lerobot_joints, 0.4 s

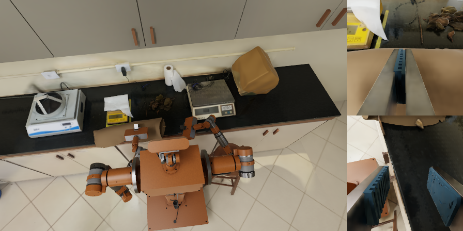R joints 121 -75 -115 -109 48 92 -32, 381 -95 65, 29 55 -78, 94 -31 14, 39. L joints -79 -95 146 -133 52 86 -34, 433 221 114, 82 2 -57, 2 -100 0, 0. Camera -200 -9 1369, 48 -3 -88, -11 -99 -2
{"right_j1.pos": 120.7, "right_j2.pos": -74.7, "right_j3.pos": -115.4, "right_j4.pos": -108.6, "right_j5.pos": 47.6, "right_j6.pos": 91.7, "right_j7.pos": -32.3, "right_grip.pos": 44, "left_j1.pos": -79.0, "left_j2.pos": -95.0, "left_j3.pos": 145.8, "left_j4.pos": -132.8, "left_j5.pos": 52.3, "left_j6.pos": 86.1, "left_j7.pos": -34.3, "left_grip.pos": 0}

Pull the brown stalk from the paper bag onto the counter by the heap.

{"right_j1.pos": 131.1, "right_j2.pos": -84.7, "right_j3.pos": -122.2, "right_j4.pos": -90.5, "right_j5.pos": 52.5, "right_j6.pos": 96.3, "right_j7.pos": -40.5, "right_grip.pos": 28, "left_j1.pos": -78.3, "left_j2.pos": -94.3, "left_j3.pos": 145.2, "left_j4.pos": -131.9, "left_j5.pos": 52.2, "left_j6.pos": 84.7, "left_j7.pos": -35.2, "left_grip.pos": 0}
